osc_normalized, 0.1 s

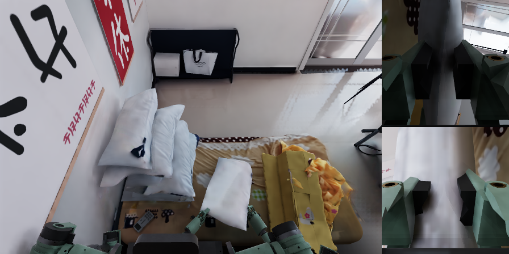R 396 -434 206, 91 37 -16, -24 16 -96, 16. L 332 -169 258, 72 -64 -28, 31 -6 95, 15. Camera -109 -61 1609, 65 0 -76, 0 -100 0

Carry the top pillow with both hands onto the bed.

[-0.006, 0.000, -0.066, -0.018, 0.004, 0.001, 1.00, -0.010, 0.003, -0.081, 0.007, -0.008, -0.033, 1.00]
